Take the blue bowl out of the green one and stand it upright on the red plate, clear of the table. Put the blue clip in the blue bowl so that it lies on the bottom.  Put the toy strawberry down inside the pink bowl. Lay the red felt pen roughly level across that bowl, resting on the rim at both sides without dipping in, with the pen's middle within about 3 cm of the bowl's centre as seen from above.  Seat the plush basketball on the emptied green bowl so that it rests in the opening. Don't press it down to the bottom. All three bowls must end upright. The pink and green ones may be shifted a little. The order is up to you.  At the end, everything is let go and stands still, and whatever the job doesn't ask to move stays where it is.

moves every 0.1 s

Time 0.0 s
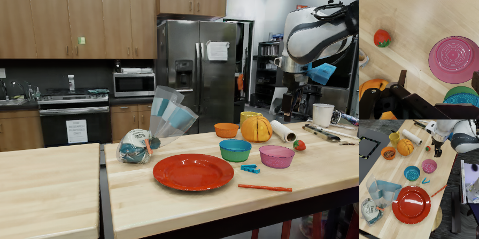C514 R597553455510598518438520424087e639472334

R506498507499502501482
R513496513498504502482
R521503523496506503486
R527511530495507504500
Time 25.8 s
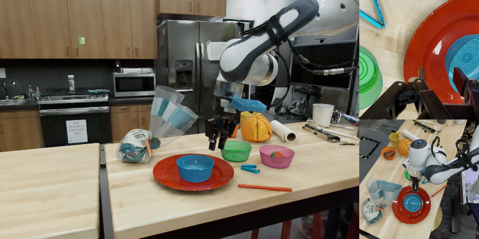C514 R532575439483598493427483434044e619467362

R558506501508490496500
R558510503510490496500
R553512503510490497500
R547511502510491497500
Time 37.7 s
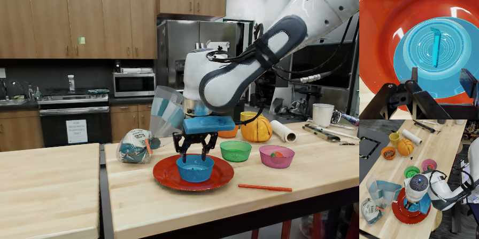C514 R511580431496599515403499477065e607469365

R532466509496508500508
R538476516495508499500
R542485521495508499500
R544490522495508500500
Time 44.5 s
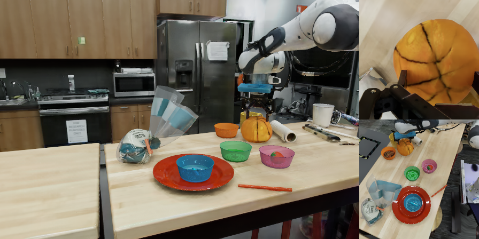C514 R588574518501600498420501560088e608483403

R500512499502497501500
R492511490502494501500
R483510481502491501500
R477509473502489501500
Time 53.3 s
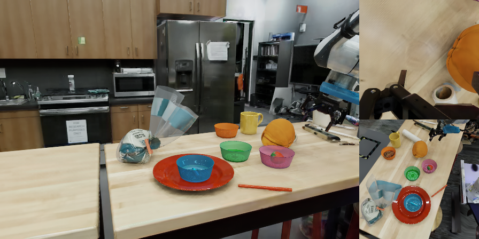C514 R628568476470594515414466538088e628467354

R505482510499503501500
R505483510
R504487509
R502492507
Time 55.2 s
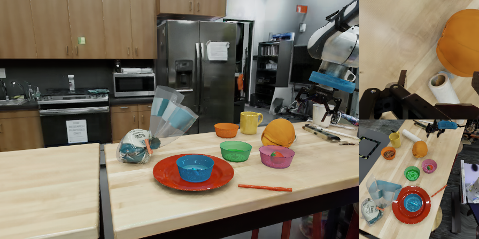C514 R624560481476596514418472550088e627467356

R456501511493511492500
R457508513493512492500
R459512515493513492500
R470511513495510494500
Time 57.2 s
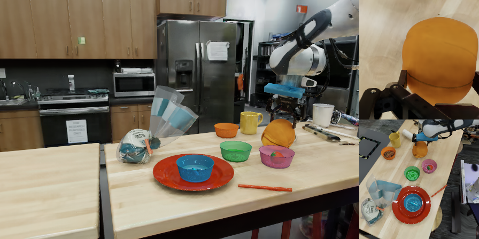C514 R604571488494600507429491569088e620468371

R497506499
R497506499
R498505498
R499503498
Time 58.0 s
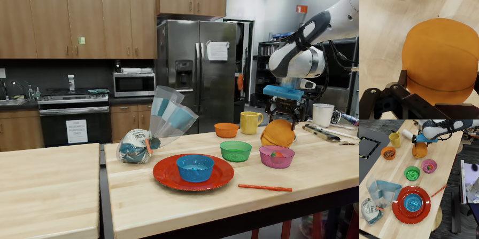C514 R603573488494600508429490569088e620468371

hold
hold
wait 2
R499499500500499500472
R499499500500499500472
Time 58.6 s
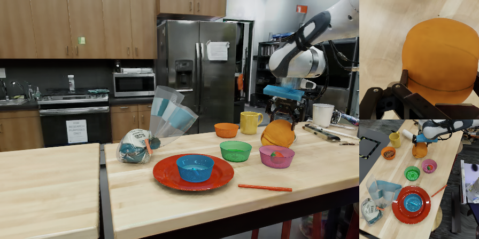C514 R604573488494600508429490569083e620468371

R499499500500499500476
R500499499500499500477
R500499499500499500477
R500499499500499500477
R500499499
hold
R500490499
R499481499
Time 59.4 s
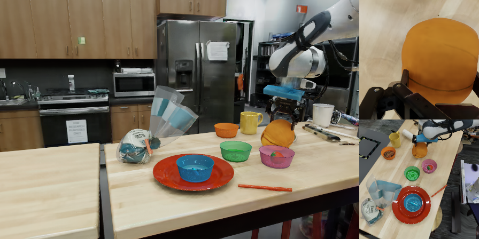C514 R604572488494599508428490569083e620468370

R488471493
R477462487
R466461481
R460465477
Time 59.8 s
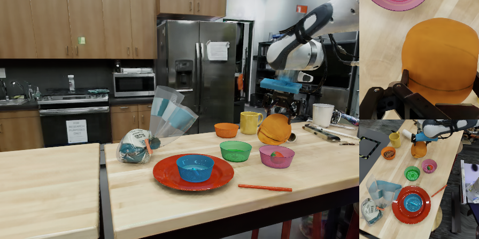C514 R597565486493599509427489567083e620467366

R460471476
R460477475498503500490
R461480475498503500490
R463483475498503500490
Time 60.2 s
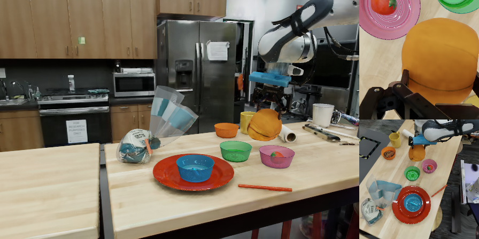C514 R585559480493599508427489567082e619467361

R461483475499503500490
R460484474499503500490
R461484474499503500490
R460487473499503500490
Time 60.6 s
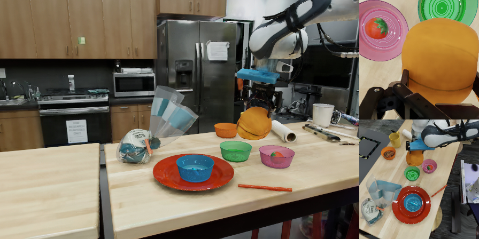C514 R573556474494599508426490567082e619467358

R460489473499503500490
R461491473499503500490
R464500475498503500490
R469506477498504500490
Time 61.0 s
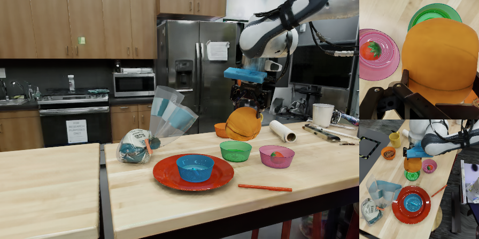C514 R561555468494599509426490567082e618467357

R475510481498504501490
R483508487499503501490
R489511494500503501490
R493512499500503502490
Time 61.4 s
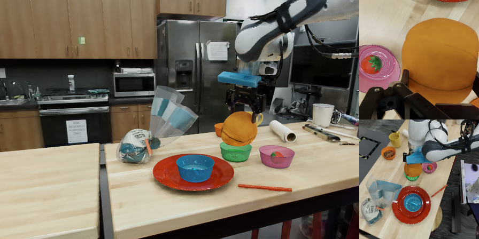C514 R557558464495600507426491567082e617467356

R494514500500503502490
R494513501500503502490
R493512501500503502490
R493510501501503502490
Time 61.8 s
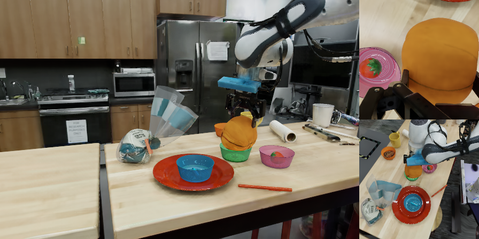C514 R557563463495600507426492567082e617467357

R493509501501503502490
R493509501501503502490
R493507501500503502490
R493504501500503502490
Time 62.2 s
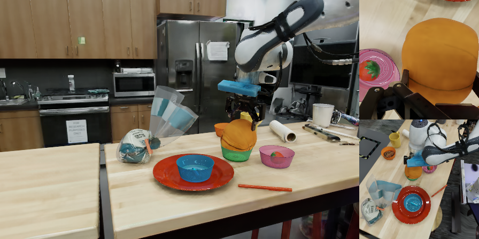C514 R557565464495600507426491567082e616467358

R493502501500503502490
R493501500500503501490
R493501500500503501490
R493501500500503501490
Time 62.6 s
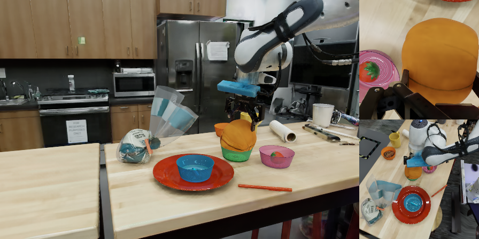C514 R556565463494600507427491568082e616467358

R494501501
R496500501
R498500501
hold
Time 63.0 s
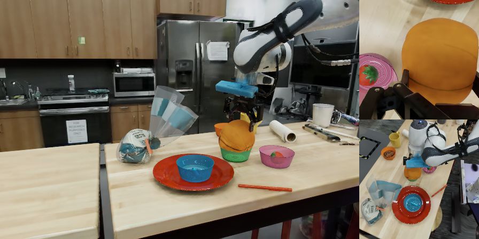C514 R555566463494600507428491569082e616467359

hold
hold
hold
hold
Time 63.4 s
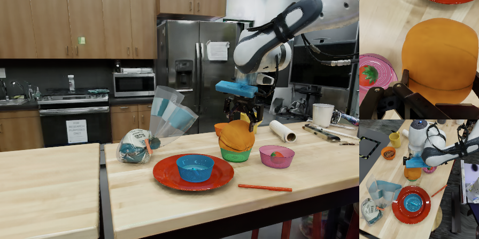C514 R555566463494600507428491569082e616467359

hold
hold
hold
R500499501500500500514
R500499501500500500506
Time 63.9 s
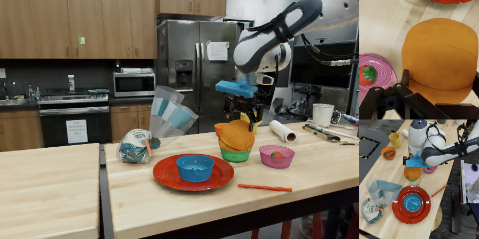C514 R555566464494600507429490569084e616467359

R500499500500500500506
hold
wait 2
R501488499
R502477498
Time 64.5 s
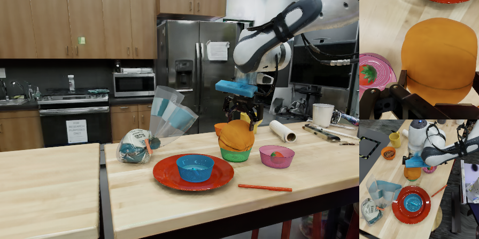C514 R555565464493599508429490569088e616467359

R503464497
R505456493
R506464492
R506477491
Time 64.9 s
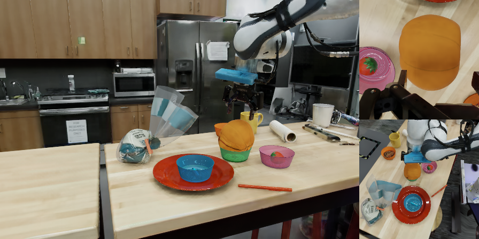C514 R555555465493599509429489569088e617467357

R505489491
R505497491
R504499492
R504499492
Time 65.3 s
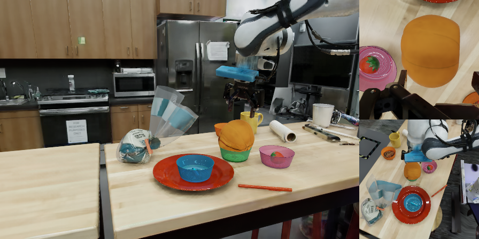C514 R555554464494599508429490570088e618467356

R503498493
R503498495
R502498497
R501499498
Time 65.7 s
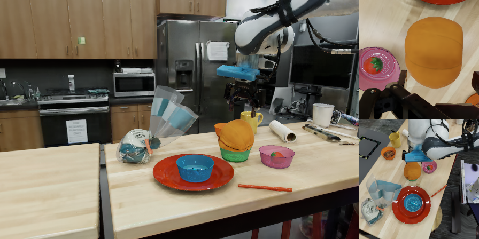C514 R556553463494600507429491570088e618467355

hold
hold
hold
R501502500
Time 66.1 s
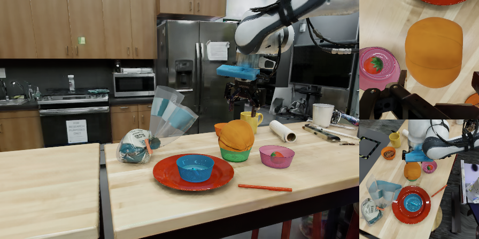C514 R556553463494600507429491569088e618467355

hold
hold
hold
hold
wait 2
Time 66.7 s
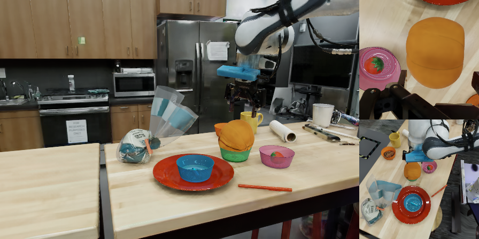C514 R556553463494600507428491569088e618467355

R501496494501492500460
R502492488501484499460
R503495479501477498460
R504499473501474498460
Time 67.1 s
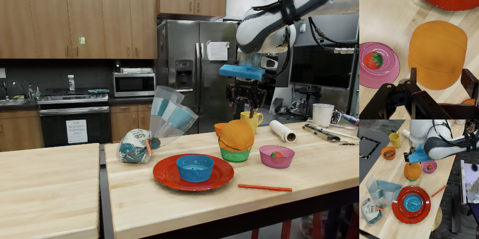C514 R556552460494600507418491557059e619467353

R505505469501473497470
R506509468501473497480
R507512468501473497490
R506513470501473497500
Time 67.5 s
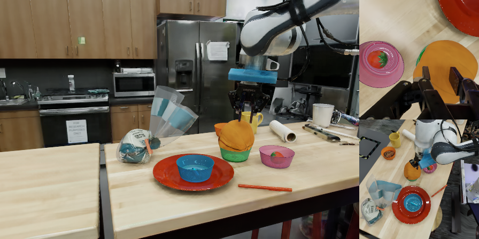C514 R557555451495600505406494532033e622467347

R506514472501473498500
R505514474502473498500
R504514475502473499500
R503515476502472499500
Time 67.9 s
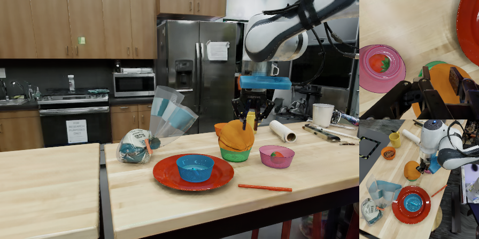C514 R558559442497600503400496505033e626468343

R503515477503472499500
R502515478503472499500
R503515478503473499500
R503514478503473499500
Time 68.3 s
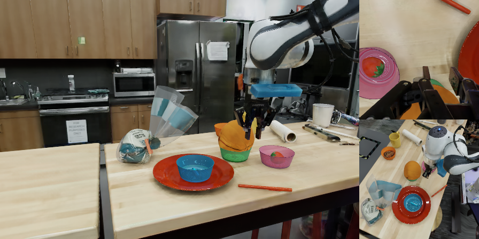C514 R559564434497600501403498477033e630469339

R503514479503472499500
R504514480504472500500
R504514480504472500500
R504514480504472499500
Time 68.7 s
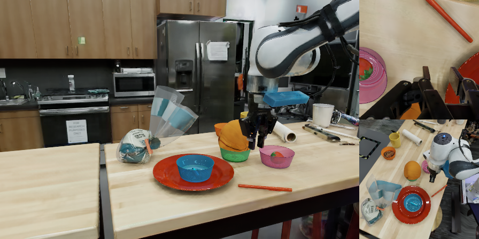C514 R559569426497600499413498451033e634470337

R504514481504472499500
R504514482504472499500
R504515483504472499500
R505515484504472499500
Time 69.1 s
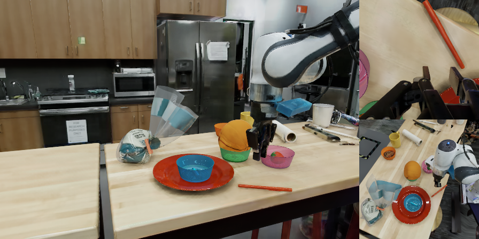C514 R560575418498600498430497428033e639471336

R504516484504472499500
R504516485504472500500
R503511492505480500500
R503510495505482500500
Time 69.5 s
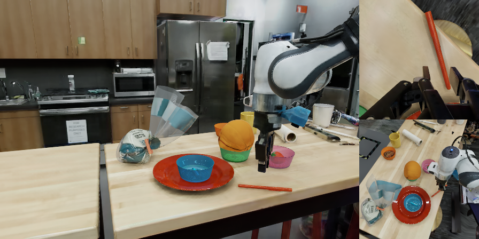C514 R561580412499600497450497413033e642472335

R502509497505483500500
R501509497504483500500
R501506500504487500500
R500505503504489500500
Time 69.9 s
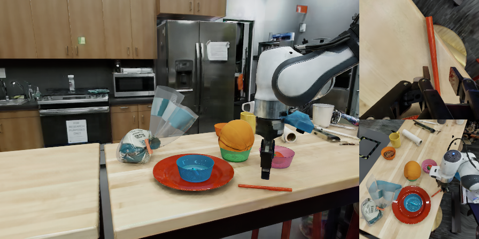C514 R561583408500600497463497407033e644473336

R500505505504490501500
R500505506504490501500
R500506506504490500500
R499507505504490500500
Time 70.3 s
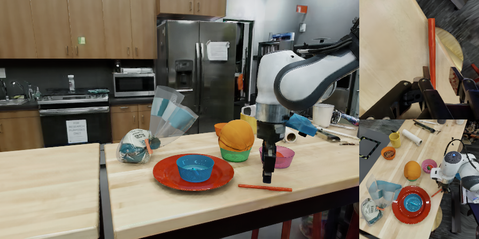C514 R562586407500600497472497404033e645473337

R499506506504490500500
R498504507504493500500
R498502509504496500500
R498500510504498500500
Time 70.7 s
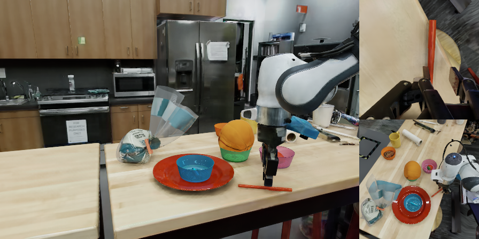C514 R562587406500600497478497402033e645473337

R497499510504498500500
R497499510504499500500
R497499510504499500500
R498499508503499500500
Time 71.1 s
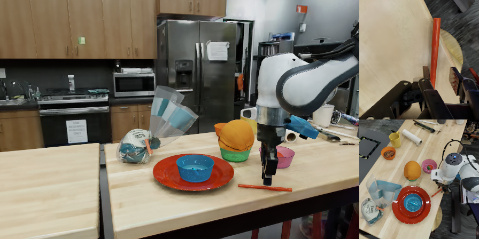C514 R562587408500600499480499402033e645473337

R499500505
R499500503
hold
hold
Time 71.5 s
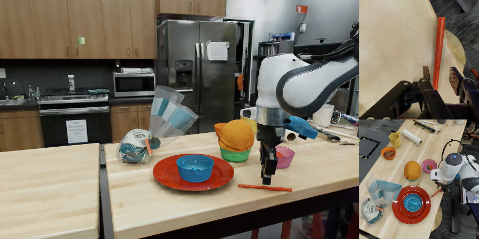C514 R562587409500600500480500402033e645472338

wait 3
R499504500
R499508500
R499511500
R500513499
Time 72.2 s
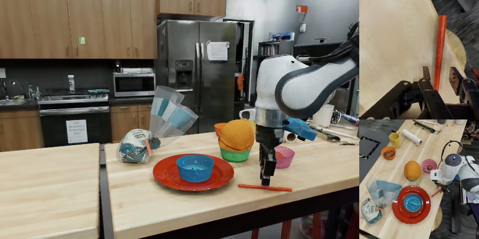C514 R561588409500600500480500402033e644472339

R501513498
R501513498
R501513498
R502511498
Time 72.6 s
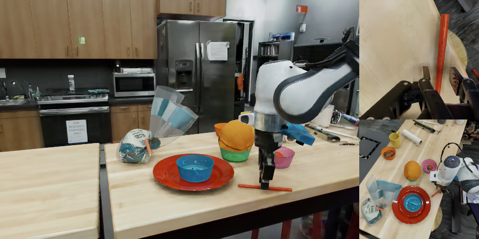C514 R561592409500600500480500402033e642471341

R502508498
R502505498
R502503498
R502502498
